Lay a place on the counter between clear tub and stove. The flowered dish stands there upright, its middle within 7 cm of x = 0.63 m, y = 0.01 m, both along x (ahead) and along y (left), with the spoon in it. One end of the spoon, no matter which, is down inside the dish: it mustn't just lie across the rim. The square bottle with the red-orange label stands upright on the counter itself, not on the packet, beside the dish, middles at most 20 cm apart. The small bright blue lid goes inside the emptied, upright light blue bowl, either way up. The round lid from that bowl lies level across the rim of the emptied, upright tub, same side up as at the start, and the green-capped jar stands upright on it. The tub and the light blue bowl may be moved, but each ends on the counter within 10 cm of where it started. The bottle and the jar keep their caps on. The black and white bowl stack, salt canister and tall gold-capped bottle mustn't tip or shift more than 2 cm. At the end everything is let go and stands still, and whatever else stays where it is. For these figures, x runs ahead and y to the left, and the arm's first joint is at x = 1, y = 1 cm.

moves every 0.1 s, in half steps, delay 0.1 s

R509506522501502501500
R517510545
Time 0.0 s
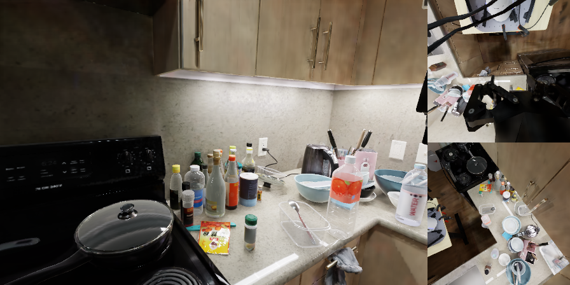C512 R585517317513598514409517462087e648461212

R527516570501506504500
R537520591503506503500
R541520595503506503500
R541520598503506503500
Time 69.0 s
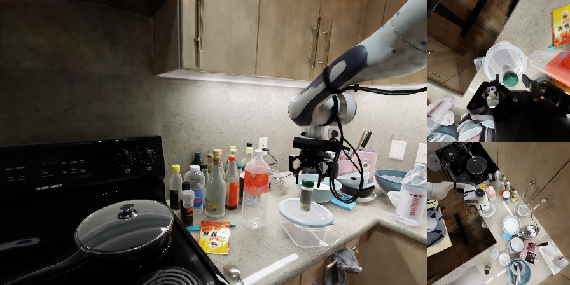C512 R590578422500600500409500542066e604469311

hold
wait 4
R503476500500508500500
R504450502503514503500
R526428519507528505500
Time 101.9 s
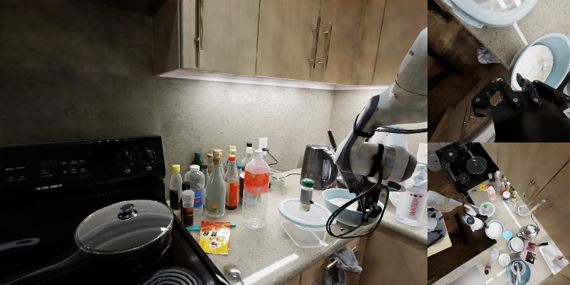C512 R643606422507597525522474594038e606476318

R501508507
R500504506
R498502504
R498502504
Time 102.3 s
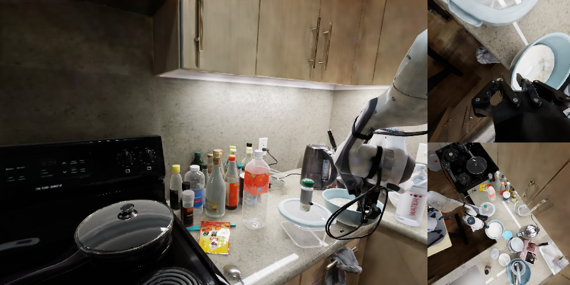C512 R643608422507597525522474594038e606477319

hold
R500500500500498503461
R500498500499498501461
R499496499499500501464
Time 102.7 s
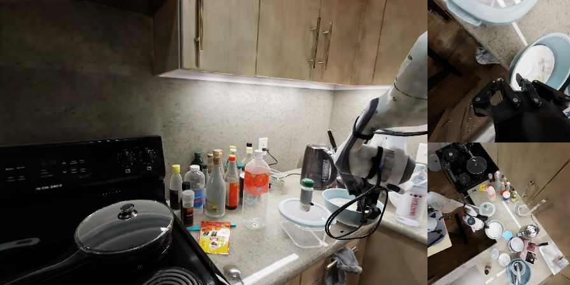C512 R643608423506597525521474594031e608477320

R496496498500500500474
R494498497499500501483
R496498496499500501493
R496498496499500501495
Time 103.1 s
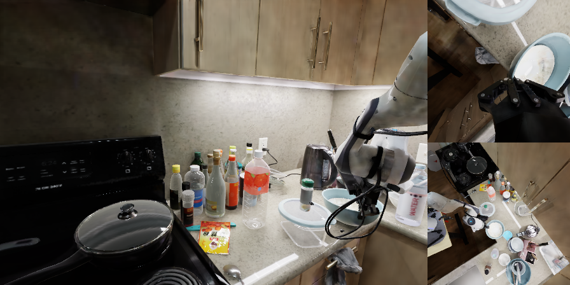C512 R643608423506597525521474594004e608477320

R496498496499500501495
R496498496499500501495
R496498496
R496498496
R496498496
R496498496
R497498497
R499500496
hold
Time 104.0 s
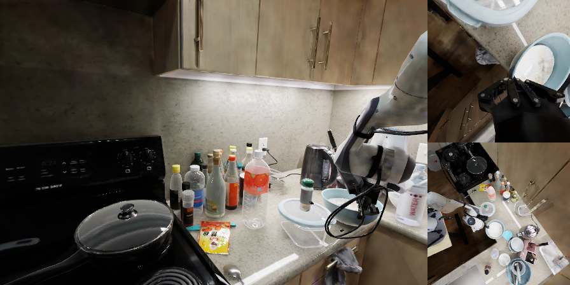C512 R643608423505597525521474594004e608477320

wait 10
R502478496504500499496
R500456497510500499496
R499436499515500511496
R500420503522500524496
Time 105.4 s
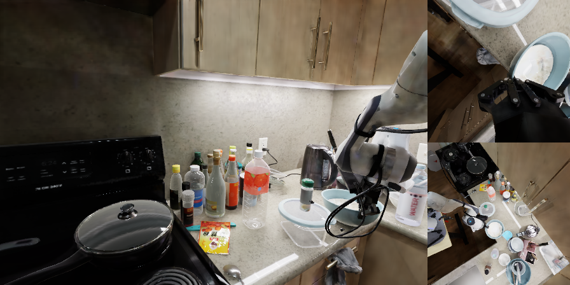C512 R642607421504597525522475594004e609475319

R501416513527502535496
R508414520528502542496
R513420523526502546496
R510428523525502548496
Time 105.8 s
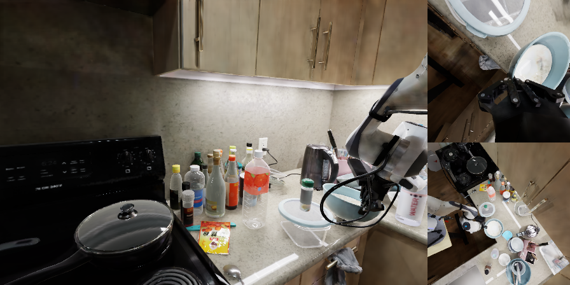C512 R640600420488594532528473592004e617469315

R509438524523502549496
R506444524523502549496
R506450527522504548496
R509452530522504548496
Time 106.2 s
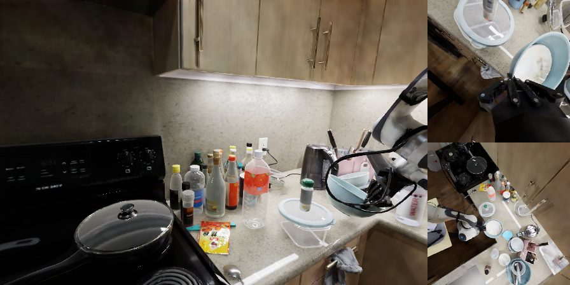C512 R640595419464585538535475590004e628465313

R511454533522504548496
R513456534522506548496
R515462537522506545496
R518468540521506543496
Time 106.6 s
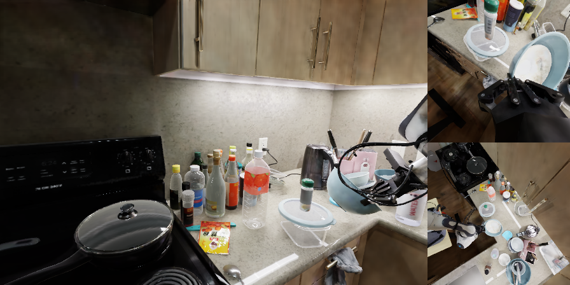C512 R638590418443570543542480589004e635465312

R518480540517506536496
R521488540514506527496
R522496542512506516496
R521498540510506507496
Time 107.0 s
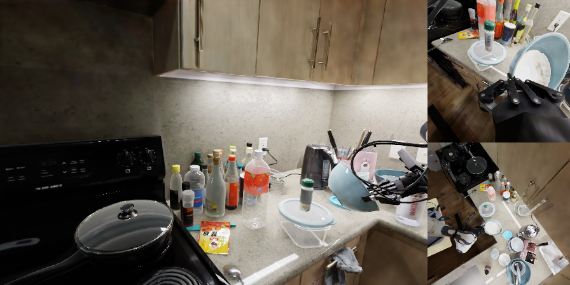C512 R638586418431556546545483588004e640467313

R521498540508506503496
R520498539508506500496
R520496539508506500496
R521500532506506500496
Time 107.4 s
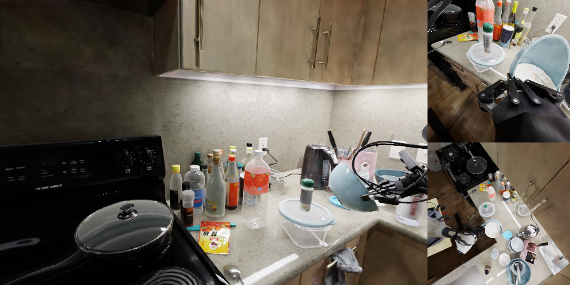C512 R638586420430554548547483587004e641468314

R518504522
R511506512
R503504503
hold
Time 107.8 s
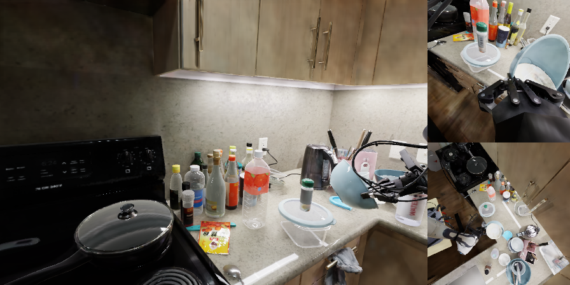C512 R641586423431552550549481585004e642469316

R497498497
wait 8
R499498496
R497498497
R497498497
R497498497
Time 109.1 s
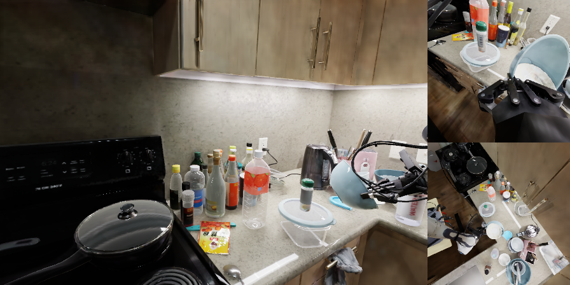C512 R641586424431552550549481585004e642470316

R499500496
R497500494
R499502496
R497500497
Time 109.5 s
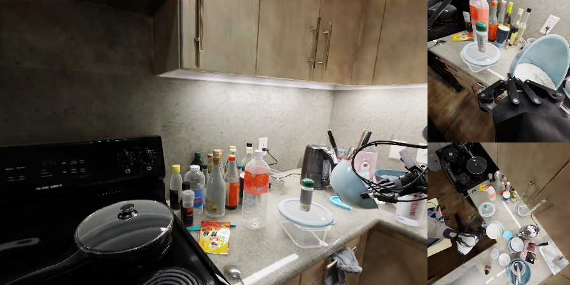C512 R641586423431552551549481585004e642469316

hold
hold
hold
hold
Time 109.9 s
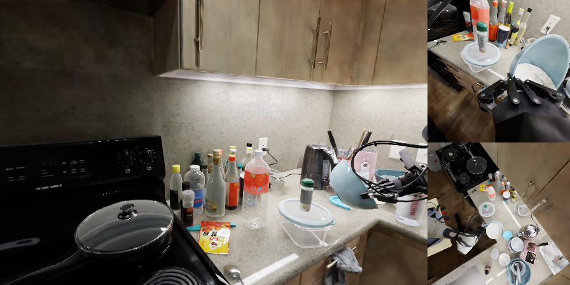C512 R640586423431553550548481585004e642469315

hold
R503506500499500496496
R503510500498500491496
R501516499496500484496
R499518499495498480496
R497522497494498473496
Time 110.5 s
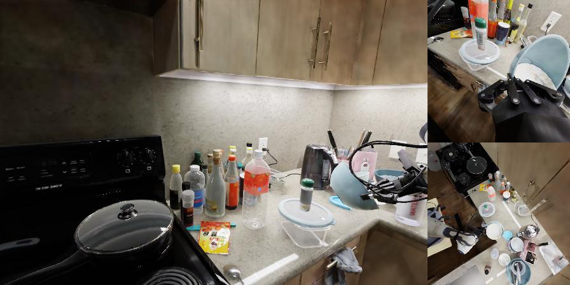C512 R641587424435556551549480585004e641469315

R497524494491496470496
R499526493491496467496
R502526493491496467496
R505524493490498468496
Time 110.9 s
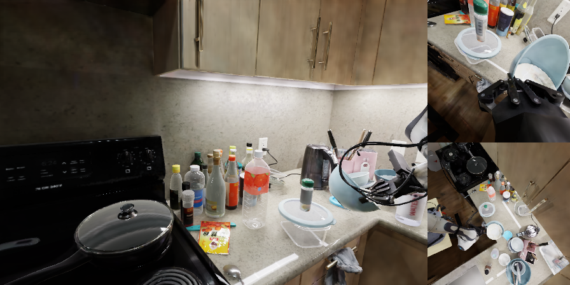C512 R641591424444567549545475586004e637468315

R505524493488498470496
R506522495490498471496
R504520496491498473496
R504520496493498474496
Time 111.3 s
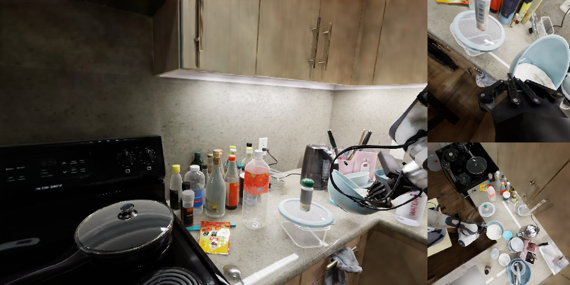C512 R641595423455576546540471587004e632468315

R506518497491498476496
R506518497492498477496
R507518499492500477496
R507518499492500480496
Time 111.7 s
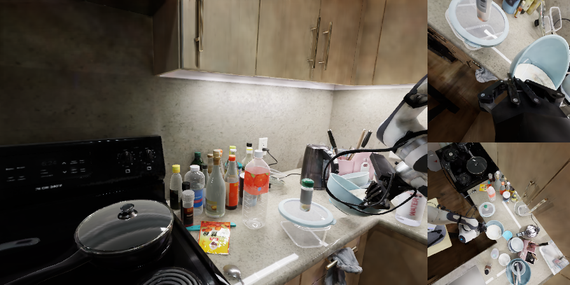C512 R641597423464582544537469588004e628468315

R507518502492500480496
R507518502494498481496
R508520503494498481496
R510520505494500481496
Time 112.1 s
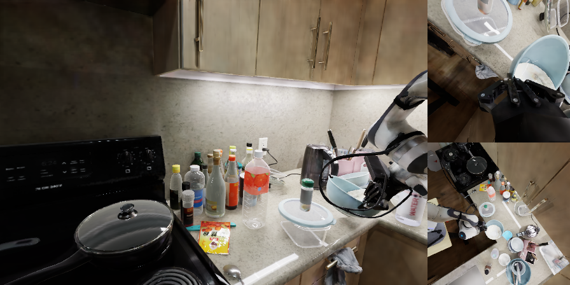C512 R641598422471586542534468588004e626468315

R510522505492500483496
R510522507494500484496
R508524509494500484496
R511524509495500483496
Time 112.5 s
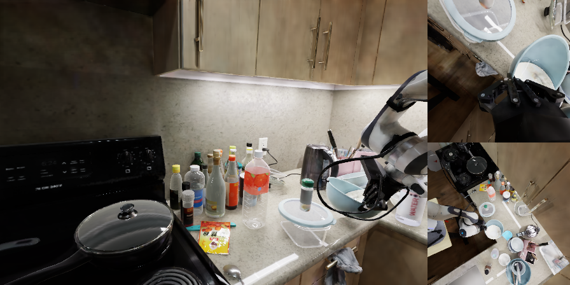C512 R641599422477588541532467589004e623468315

R511524509495500483496
R509524510495498486496
R509522510495498486496
R511522512496500487496
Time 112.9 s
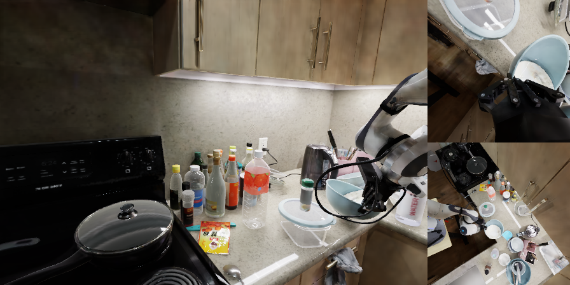C512 R641600421482590539530467589004e621468315

R511520512498500489496
R511520512496500490496
R511518512496498490496
R511516512498500491496
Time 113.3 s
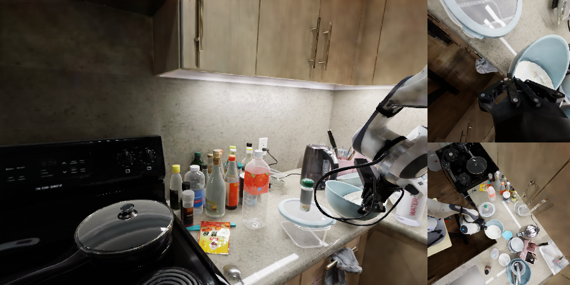C512 R641601421485591539529467590004e620469316

R511514512499500493496
R511514512499500493496
R508512512497498494496
R505510512
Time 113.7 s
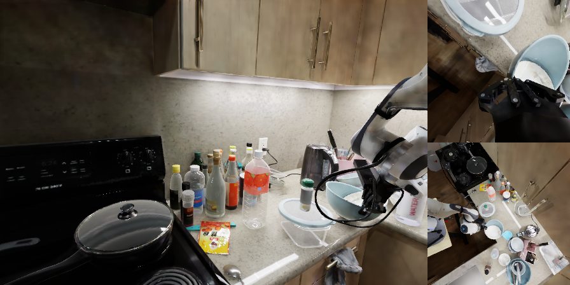C512 R642602421487592538528467590004e619470316

R501506513
R501502510
R500500506
hold
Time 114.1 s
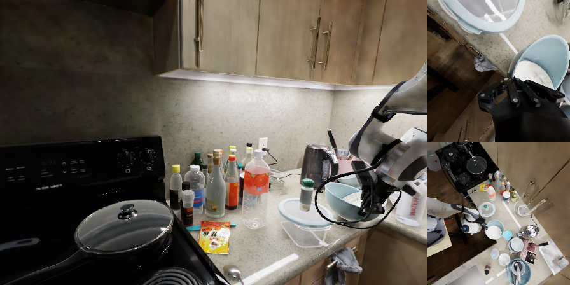C512 R642604423488592537527467590004e619471318

hold
R499498496
R499498496
R499498496
R499498496
R499498496
R497498497
R497498497
R497498497
R497500497
R499500496499500499496
R499502496499500496496
R500502497
